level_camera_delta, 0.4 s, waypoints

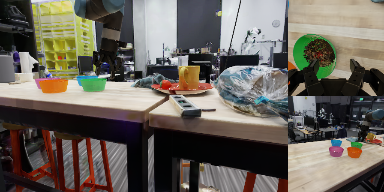R -177 57 840, -22 97 7, 92 23 -31, 64. Camera 131, 0 19 98, 100 1 0

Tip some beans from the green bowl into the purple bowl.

R497511499500500500477
